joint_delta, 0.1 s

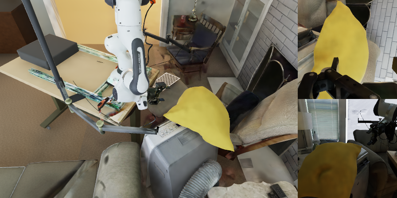R joints -34 8 -20 -155 69 104 -77, 332 -95 510, 55 74 -39, 19 35 92, 84. Camera 599 -874 1298, -31 62 -72, 89 45 0

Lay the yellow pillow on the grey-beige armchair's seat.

R444625493515636462400500
